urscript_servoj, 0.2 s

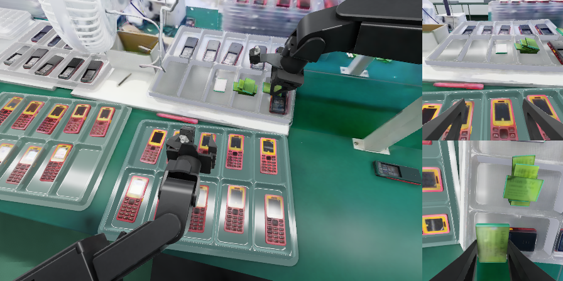R joints -80 35 99 -79 -66 31 57, 616 -156 143, 15 15 -98, 98 -16 12, 34. L joints 2 -19 -56 112 4 49 -25, 474 60 109, 95 -16 -26, -17 -99 0, 70. Torso joints 51. Base. Camera 217 26 529, 50 0 -86, 0 -100 0
servoj([-1.3924, 0.6174, 1.7207, -1.3859, -1.1449, 0.5398, 0.9970]) # right
rq_move(169) # right
servoj([0.0332, -0.3337, -0.9832, 1.9548, 0.0730, 0.8539, -0.4415]) # left
rq_move(77) # left
set_torso([0.051])
set_base([0.000, 0.000, 0.0000])

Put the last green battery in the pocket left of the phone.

servoj([-1.3735, 0.4894, 1.6885, -1.2334, -1.1580, 0.5068, 0.9953]) # right
rq_move(255) # right
